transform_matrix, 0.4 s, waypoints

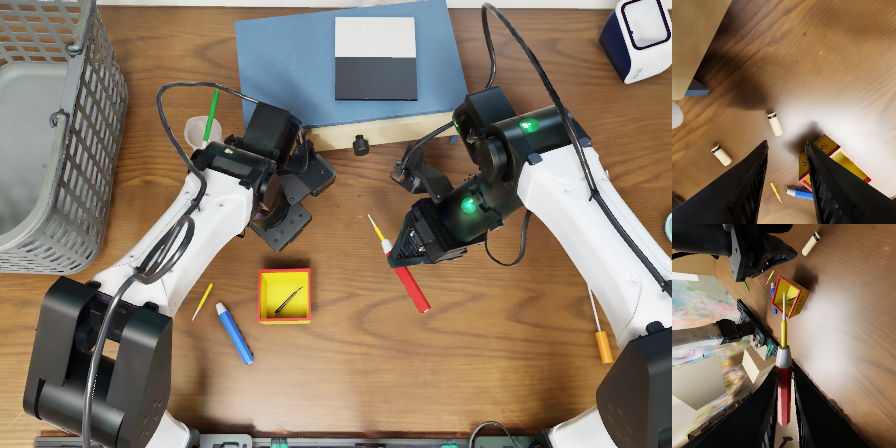R 238 -40 192, -29 64 -71, 36 -61 -70, 14. L 323 114 89, 14 -15 -98, -71 -70 1, 38. Camera 33 39 898, 33 0 -94, 0 -100 0
right matrix: 0.886 0.360 -0.292 0.238 0.461 -0.615 0.640 -0.040 0.051 -0.702 -0.710 0.192; gripper: 0.014
left matrix: 0.687 -0.713 0.138 0.323 -0.697 -0.701 -0.152 0.114 0.205 0.009 -0.979 0.089; gripper: 0.038

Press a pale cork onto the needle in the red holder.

right matrix: 0.886 0.360 -0.293 0.238 0.461 -0.614 0.641 -0.040 0.051 -0.702 -0.710 0.192; gripper: 0.000
left matrix: 0.865 -0.496 0.072 0.326 -0.494 -0.868 -0.045 0.132 0.085 0.003 -0.996 0.081; gripper: 0.039
